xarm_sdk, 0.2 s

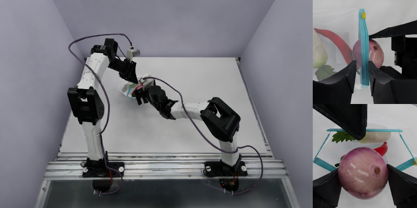R 393 123 125, 77 58 -25, 60 -80 0, 75. L 424 152 184, 12 -73 -68, -73 -53 44, 22. Camera -117 43 856, 50 0 -86, -1 -100 0
right.set_servo_cartesian([392.5, 123.5, 124.7, 179.0, -75.5, 38.1])
right.set_gripper_position(716)
left.set_servo_cartesian([424.2, 151.9, 184.5, 147.1, -36.2, -33.2])
left.set_gripper_position(211)

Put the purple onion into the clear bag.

right.set_servo_cartesian([409.9, 129.0, 131.7, 180.2, -77.6, 35.9])
right.set_gripper_position(667)
left.set_servo_cartesian([424.3, 151.7, 184.5, 147.0, -36.3, -33.2])
left.set_gripper_position(159)
